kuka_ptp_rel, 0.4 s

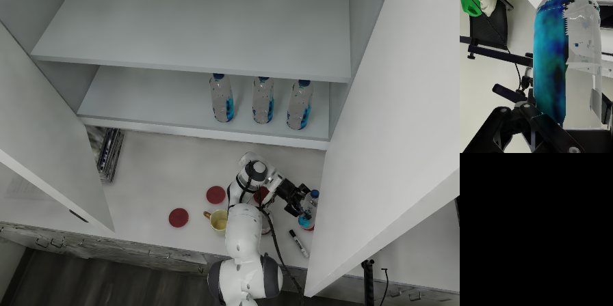R joints 10 50 -14 -69 -50 71 111, 583 -226 185, -57 -78 -26, 82 -52 -24, 65. Camera 148 -2 1408, 49 8 -87, 4 -100 -7

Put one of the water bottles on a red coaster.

PTP_REL {A1 -1.80, A2 5.29, A3 -0.67, A4 5.52, A5 2.93, A6 0.58, A7 7.12}
GRIP(25.1)
